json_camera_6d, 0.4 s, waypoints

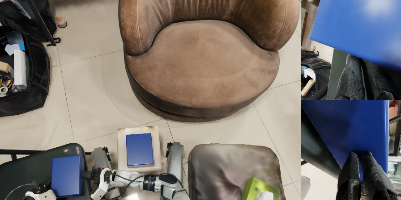R -267 303 989, -93 6 37, -33 -61 -72, 0. L -393 317 979, 35 -45 82, 34 88 33, 0. Camera 1524, 1 -40 -92
{"right": {"position": [-0.267, 0.303, 0.989], "rotation": [-0.182, 0.792, -0.583, -0.328, -0.608, -0.723], "gripper": 0.000}, "left": {"position": [-0.393, 0.317, 0.979], "rotation": [0.871, -0.164, -0.463, 0.343, 0.879, 0.332], "gripper": 0.000}}

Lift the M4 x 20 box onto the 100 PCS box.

{"right": {"position": [-0.273, 0.301, 0.965], "rotation": [-0.129, 0.797, -0.591, -0.278, -0.601, -0.750], "gripper": 0.000}, "left": {"position": [-0.381, 0.310, 0.965], "rotation": [0.861, -0.104, -0.498, 0.306, 0.888, 0.342], "gripper": 0.000}}
